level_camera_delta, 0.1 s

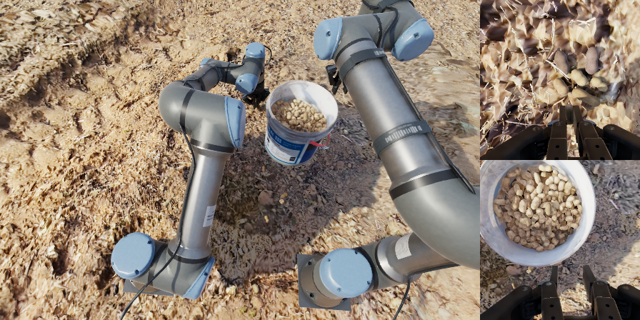R 320 606 607, 0 100 1, 99 0 11, 30. L 93 977 865, 7 100 0, 96 -7 27, 10. Camera 1017, 2 86 50, 100 -2 0

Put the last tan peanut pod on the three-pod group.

R500500500500500500499 L501515500500500500501
